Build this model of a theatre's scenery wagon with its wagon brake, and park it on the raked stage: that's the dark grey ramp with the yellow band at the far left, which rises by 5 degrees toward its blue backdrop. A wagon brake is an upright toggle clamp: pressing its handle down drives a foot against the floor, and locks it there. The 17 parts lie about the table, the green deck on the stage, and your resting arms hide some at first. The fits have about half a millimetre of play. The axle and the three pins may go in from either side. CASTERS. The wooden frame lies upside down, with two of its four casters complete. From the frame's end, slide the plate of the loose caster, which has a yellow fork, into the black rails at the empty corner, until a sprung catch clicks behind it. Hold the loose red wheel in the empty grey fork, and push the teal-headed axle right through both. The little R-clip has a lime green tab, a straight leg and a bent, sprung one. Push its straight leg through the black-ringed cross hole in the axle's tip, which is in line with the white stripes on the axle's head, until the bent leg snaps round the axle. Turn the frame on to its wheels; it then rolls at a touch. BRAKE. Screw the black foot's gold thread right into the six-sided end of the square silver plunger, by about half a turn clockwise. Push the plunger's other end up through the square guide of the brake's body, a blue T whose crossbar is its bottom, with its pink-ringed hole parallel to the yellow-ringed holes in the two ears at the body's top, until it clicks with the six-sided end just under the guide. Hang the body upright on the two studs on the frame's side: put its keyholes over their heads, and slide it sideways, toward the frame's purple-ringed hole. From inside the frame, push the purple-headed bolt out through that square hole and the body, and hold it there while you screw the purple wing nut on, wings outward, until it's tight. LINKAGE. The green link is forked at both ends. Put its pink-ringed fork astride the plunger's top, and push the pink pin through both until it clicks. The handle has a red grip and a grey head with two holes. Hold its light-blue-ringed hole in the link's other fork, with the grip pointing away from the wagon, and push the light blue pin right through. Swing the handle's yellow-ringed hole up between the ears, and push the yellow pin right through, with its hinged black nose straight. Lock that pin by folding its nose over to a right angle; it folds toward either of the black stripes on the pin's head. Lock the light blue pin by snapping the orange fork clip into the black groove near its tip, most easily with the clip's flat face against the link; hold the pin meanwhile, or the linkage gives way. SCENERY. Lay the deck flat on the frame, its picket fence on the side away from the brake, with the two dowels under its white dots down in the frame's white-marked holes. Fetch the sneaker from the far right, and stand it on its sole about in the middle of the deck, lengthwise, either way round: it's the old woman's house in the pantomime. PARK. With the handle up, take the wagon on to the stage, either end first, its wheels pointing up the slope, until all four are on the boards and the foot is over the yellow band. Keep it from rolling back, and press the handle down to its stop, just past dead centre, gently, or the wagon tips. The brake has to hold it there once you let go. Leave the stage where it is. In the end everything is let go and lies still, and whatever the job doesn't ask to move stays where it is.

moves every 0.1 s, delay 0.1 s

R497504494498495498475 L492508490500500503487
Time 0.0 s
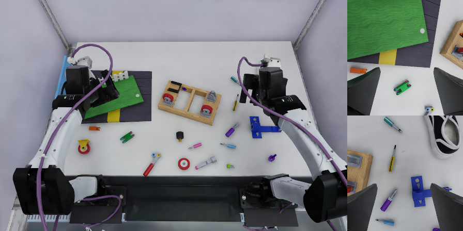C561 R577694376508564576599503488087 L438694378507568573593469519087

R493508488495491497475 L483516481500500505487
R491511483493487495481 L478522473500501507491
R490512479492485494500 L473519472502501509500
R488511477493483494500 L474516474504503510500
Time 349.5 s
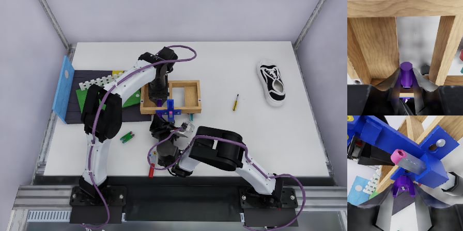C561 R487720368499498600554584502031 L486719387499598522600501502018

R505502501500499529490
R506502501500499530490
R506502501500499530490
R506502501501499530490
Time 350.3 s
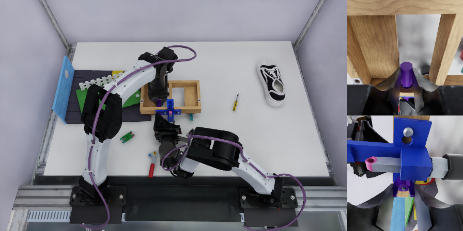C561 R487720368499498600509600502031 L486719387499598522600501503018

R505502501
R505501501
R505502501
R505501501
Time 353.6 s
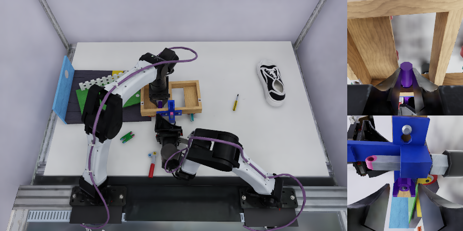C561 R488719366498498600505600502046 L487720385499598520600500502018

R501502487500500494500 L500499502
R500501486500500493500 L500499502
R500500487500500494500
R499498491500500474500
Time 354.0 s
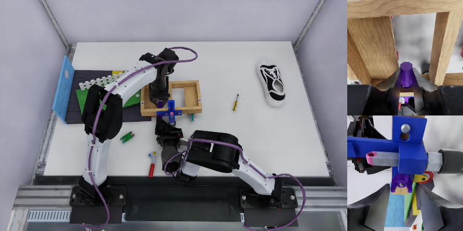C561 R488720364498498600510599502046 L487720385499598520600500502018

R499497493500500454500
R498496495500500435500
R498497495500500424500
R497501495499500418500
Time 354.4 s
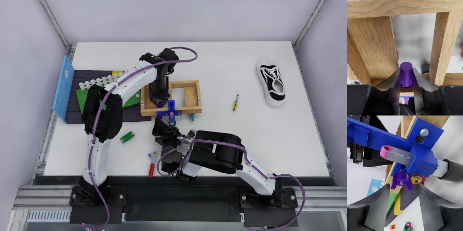C561 R490720363498498600554584503046 L487720385499598520600500502018

R496501496499500416500
R495499496499500415500
R496496496499500415500
R496496496499501415500
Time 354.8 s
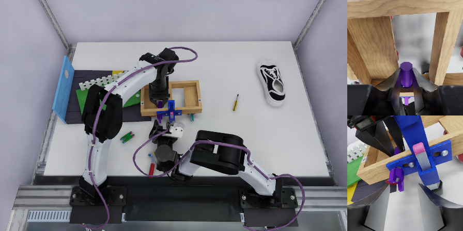C561 R490721363498499600595532502046 L487720385499598520600500502018

R497498495499501414500
R498502495499501413500
R499508495498500411500
R499509495498501411500
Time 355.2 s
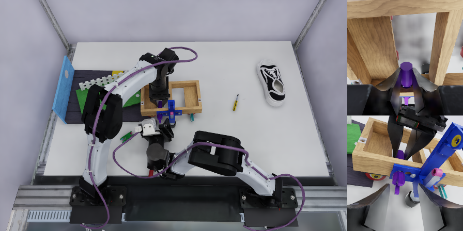C561 R490718363498499600591459501046 L487720385499598520600500502018

R499506496499501411500
R497503497499501436500
R496501496500500460500
R494499496500499481500
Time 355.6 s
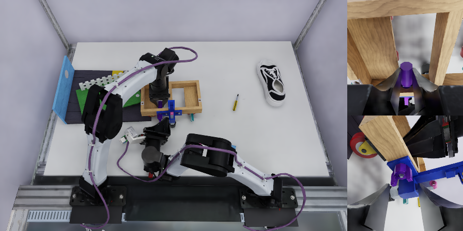C561 R491719363499500600537407501046 L487720385499598520600500502018

R493499496500499492500
R492501496
R492501496
R492502496
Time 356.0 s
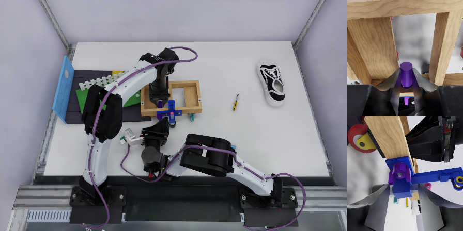C561 R491718363499500600526403500046 L487720385499598520600500502018

R495504497
R498505499
R501504500
R501502501
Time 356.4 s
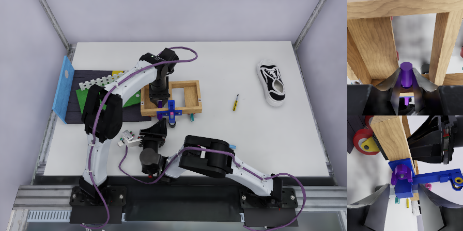C561 R489719362498500600526403501046 L487720385499598520600501502018

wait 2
R499501498500499493500 L500499500
R497501496500498485500 L499499499500498500490
R496501494500497477500 L498499499500496500490
R494501492500496472500 L498499498500495500490
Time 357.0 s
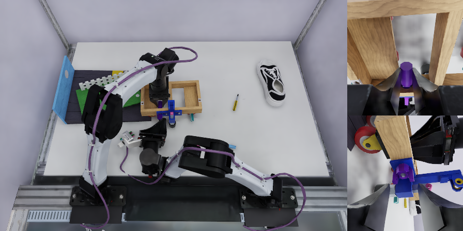C561 R489719362498500600519402501046 L487720385499598520600501502017

R494500498500496478500 L498499498499496500490
R495499504500497485500 L498499498499496500490
R497499509501497492500 L498499497
R497498509501498495500 L498499497
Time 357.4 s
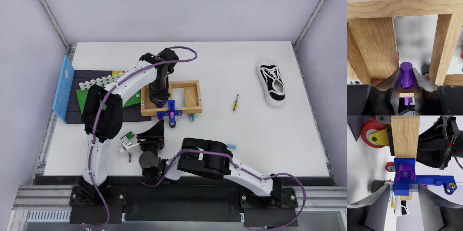C561 R489720360496501600500400501046 L487720385498598520600501504018

R497498510501498497500 L498499497
R498497513 L498499497
R499496515 L498499497
R500497517 L498499497
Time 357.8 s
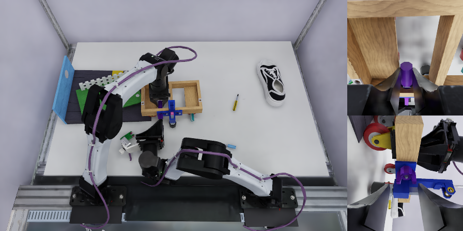C561 R488720361495501600497400501046 L487720386498598521600501506018

R500498513 L499499497
R499498510 L499499498
R499498507 L499499498
R498498506
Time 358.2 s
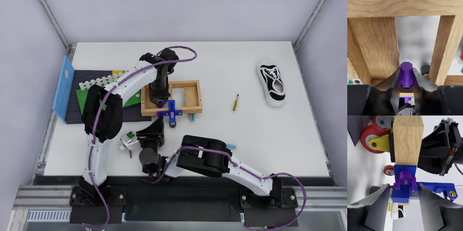C561 R488720364496501600498400501046 L487720385498598520600501506018

R499498506
R499498506
R500498505
R500498504
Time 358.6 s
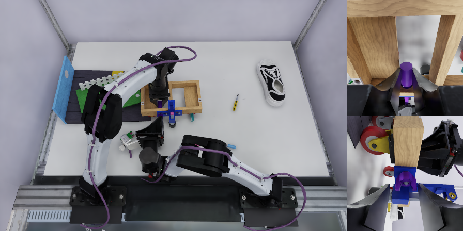C561 R488720365495501600497400500046 L486719385498598520600501507018

R500498502
hold
hold
hold
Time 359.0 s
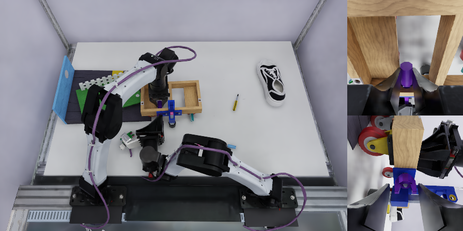C561 R488719365495500600497400500046 L486719385498598520600501507018

hold
R500500499500500500473
R500500499500500500473
R500500499500500500480
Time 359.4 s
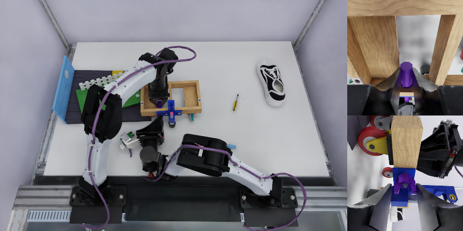C561 R488719365495500600498400500031 L486719385498598520600501507018

R500501499499500500489
R500501499499500500489
R500501499499500500489
hold
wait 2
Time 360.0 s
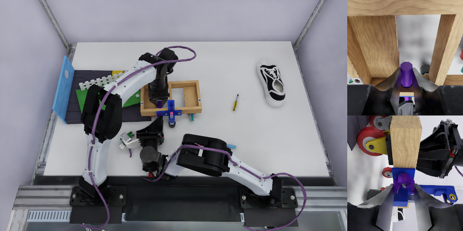C561 R488719365494500600498400500031 L486719385498598520600501507018

hold
hold
hold
hold
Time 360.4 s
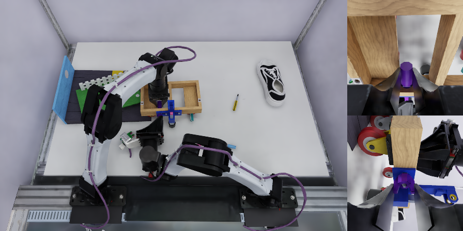C561 R488719365495501600498400501031 L486719385498598520600501507018

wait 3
R501500502 L500500498
R501499504 L500500496499501500490
R501499504 L500500494498501500490
R501499504501500501490 L500501493
R501499504500500509490 L499501492497501501490
R501498505500499517490 L499501491496501501490
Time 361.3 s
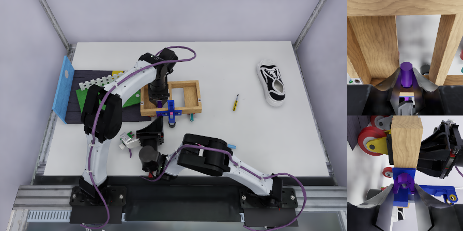C561 R488719365495501600498400501031 L486719385498598520600501507018

R501498505500499524490 L499501491496501501490
R501498505499499528490 L498501491496501501490
R502498505499499530490 L498501491496501501490
R502498505499499530490 L499501492496501501490
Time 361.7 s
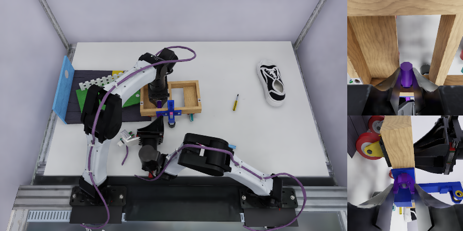C561 R487719365494501600521402502031 L486719385497598520600501507018

R503498505499499531490 L499501492496501500490
R503498505499499531490 L499501492497501500490
R503498505499500531490 L499501492497501500490
R504498505499500531490 L500501493497501500490
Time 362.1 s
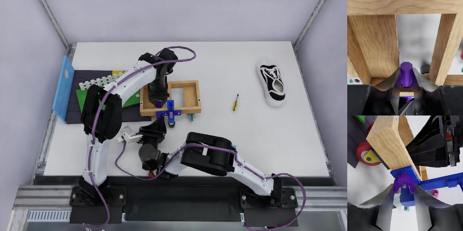C561 R487719365494501600547412504031 L485719385497598520600502507018

R504498505499500531490 L500501493497501500490
R505498506500500531490 L500501493
R505498506500500531490 L500501494
R505498506500500531490 L500501494
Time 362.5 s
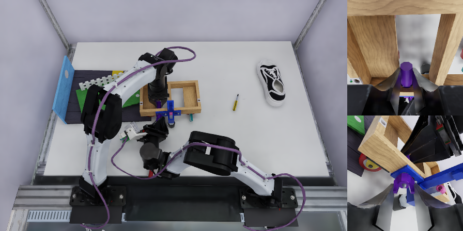C561 R487719365493501600567426505031 L485719385497598519600502506018

R505498506499500531490 L500501494
R505498506499500531490 L500501495
R505498507499500532490 L500501495
R506498507499501531490 L500501496
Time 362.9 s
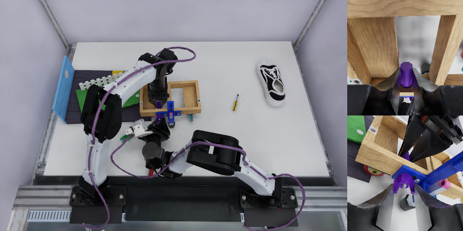C561 R487719365493501600587451507031 L485719384497598519600501506018

R506498507499501531490 L500501496
R506499507500501530490 L500501496
R506499507500500528490 L500500500500500500490
R505499506500500526490 L501499503501500500490
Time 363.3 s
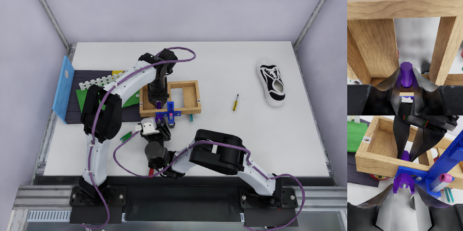C561 R487719365493501600596473507031 L485720384497598518600501506018

R505499506500500523490 L501498506503499500490
R505499506499500524490 L501498506
R506499506499500525490 L501498506
R506499506499500527490 L501498506
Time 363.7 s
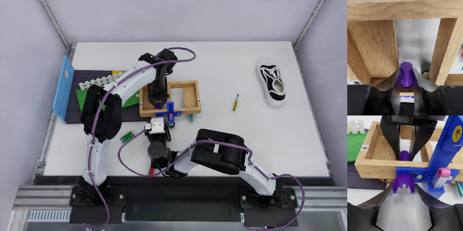C561 R487719365492500600600496508031 L485720384497598518600501506018

R506499506499500528490 L501498506
R506499506499501529490 L501498506
R506500506500501530490 L501498506
R506500506500501530490 L501498506
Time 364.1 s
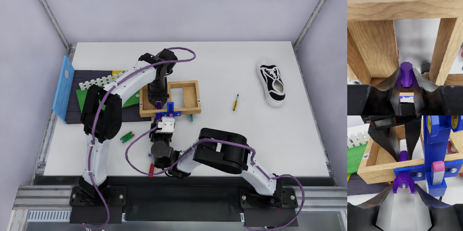C561 R487719365492500600596526508031 L485720384497598518600501506018

R506500506500500529490 L501499506
R506500506499500529490 L501499506
R506500506499500529490 L501499506
R506500506499501529490 L501499506
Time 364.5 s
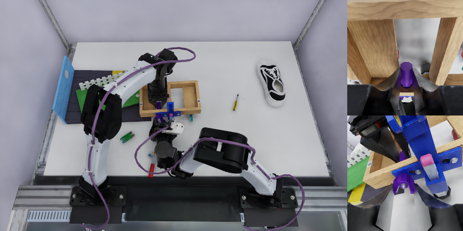C561 R487719365492500600585553507031 L485720384497598518600502506018

R507500505499501529490 L501499505
R507501505499501529490 L501499505
R507501505500501529490 L501499504
R506501505500501529490 L501499504
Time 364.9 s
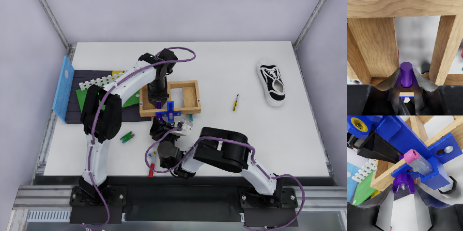C561 R487719365492500600569572506031 L485719384497598519600502506018

R506501504500501529490 L501500504
R506502504500501530490 L501500504
R506502504500501530490 L501500503
R506502504500501522490 L502500503
